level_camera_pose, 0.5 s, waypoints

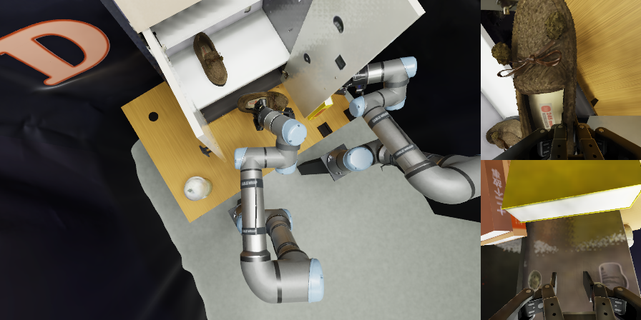R 357 932 419, -90 43 0, 0 0 -100, 42. L 54 928 291, -39 78 48, -7 50 -86, 10. Camera 1288, 0 100 8, 100 0 0
R589733355410543500500500400042 L513732323461578548493550414010

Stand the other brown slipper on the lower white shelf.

L513706375462576553433517428000
